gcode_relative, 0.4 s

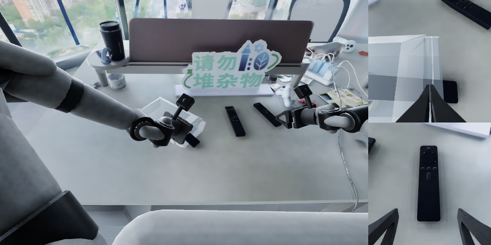R 587 -345 65, 70 30 -65, 39 -92 -1, 68. L 498 44 79, 60 -48 -64, -64 -77 -1, 1. Base. Camera 62 59 546, 70 -1 -71, 1 -100 2

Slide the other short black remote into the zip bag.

T1 G91 G1 X16.7 Y2.5 Z-29.3 A-0.5 B0.0 C-0.9 S61.4
T2 G91 G1 X0.0 Y0.0 Z0.0 A0.0 B0.0 C0.0 S0.0
